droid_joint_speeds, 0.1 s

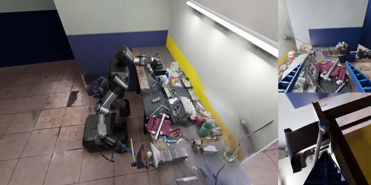R joints 36 -29 -79 -74 61 -55 123, 56 -754 45, 83 -52 -21, -1 35 -94, 0. L joints -83 26 -39 -89 -76 -32 -64, 369 -260 312, 3 -100 0, -100 -3 -1, 100. Camera 36 -1163 1060, 10 71 -70, 99 -14 0

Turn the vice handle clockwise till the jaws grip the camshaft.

[0.09, -0.11, -0.05, 0.02, -0.02, -0.01, 0.12, 1.00, 0.00, 0.00, 0.00, 0.00, 0.00, 0.00, 0.00, 0.00]
